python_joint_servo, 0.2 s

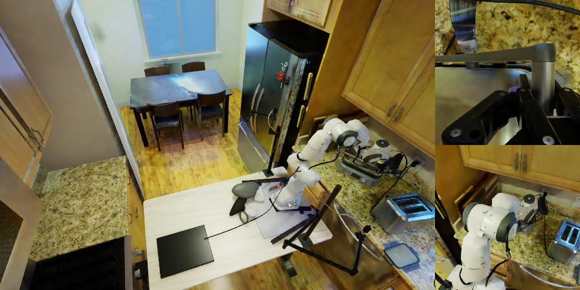R joints 3 13 -11 -127 8 168 -133, 658 -101 168, 46 -8 -88, -80 -47 -38, 20. Camera -834 -745 1411, 23 70 -67, 95 -31 0
arm.servo_j([0.061, 0.225, -0.200, -2.216, 0.148, 2.938, -2.315])
arm.gripper.move(0.020)

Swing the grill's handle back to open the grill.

arm.servo_j([0.067, 0.097, -0.224, -2.311, 0.117, 2.894, -2.279])
arm.gripper.move(0.000)
